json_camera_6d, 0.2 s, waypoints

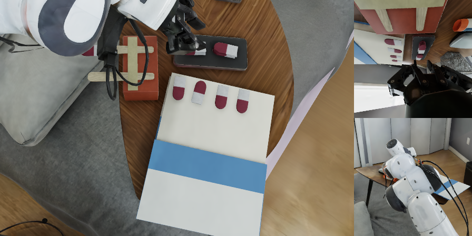R 44 -162 639, 60 20 78, -1 -97 26, 40. Camera 629, 3 -27 -96
{"arm": {"position": [0.044, -0.162, 0.639], "rotation": [-0.803, 0.164, 0.573, -0.013, -0.966, 0.258], "gripper": 0.040}}

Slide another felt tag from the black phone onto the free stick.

{"arm": {"position": [0.053, -0.163, 0.658], "rotation": [-0.791, 0.183, 0.584, -0.037, -0.967, 0.253], "gripper": 0.040}}
